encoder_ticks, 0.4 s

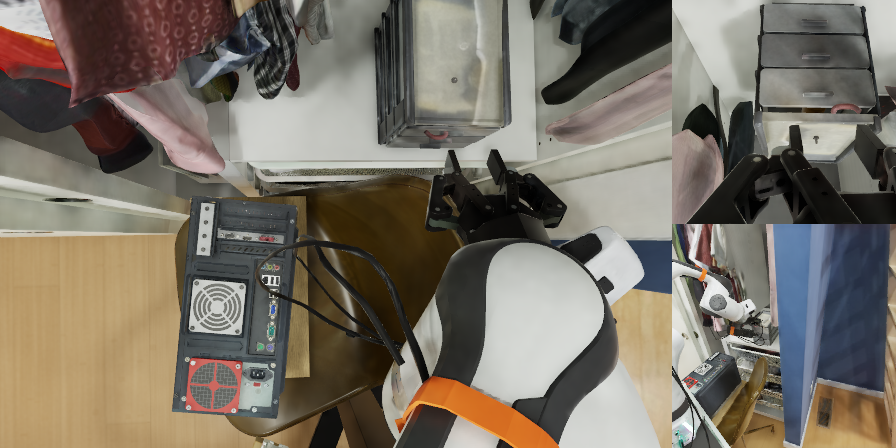R joints 115 43 -90 -148 130 146 -100, 519 164 191, 68 29 -68, -40 92 -1, 46. Camera 372 317 731, 5 -7 -100, 37 -93 8
3358,2537,1020,364,3525,3703,905,46

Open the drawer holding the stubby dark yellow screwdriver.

3280,2562,1112,386,3597,3682,874,45
